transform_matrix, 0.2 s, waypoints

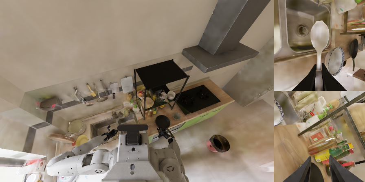R 377 -281 200, 77 62 -17, 45 -33 83, 32. L 355 249 190, 53 -51 -68, 25 -67 70, 9. Camera -57 -39 1540, 62 1 -79, -1 -100 -3
right matrix: -0.453 0.454 0.767 0.377 0.711 -0.335 0.619 -0.281 0.538 0.826 -0.171 0.200; gripper: 0.032
left matrix: 0.810 0.248 0.531 0.355 0.539 -0.673 -0.507 0.249 0.231 0.697 -0.679 0.190; gripper: 0.009

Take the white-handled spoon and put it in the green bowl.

right matrix: -0.514 0.436 0.739 0.367 0.684 -0.311 0.660 -0.260 0.517 0.845 -0.138 0.202
left matrix: 0.779 0.289 0.557 0.355 0.601 -0.596 -0.532 0.211 0.178 0.749 -0.638 0.188; gripper: 0.000
